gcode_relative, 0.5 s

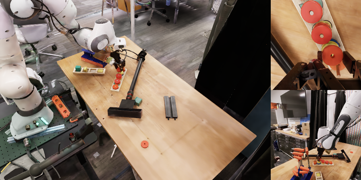R 532 14 67, 18 -7 -98, -29 95 -12, 36. Camera 82 -814 862, 39 56 -73, 82 -57 0

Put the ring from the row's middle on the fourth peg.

G91 G1 X5.6 Y0.9 Z-1.9 A-0.1 B0.8 C0.1 S0.0
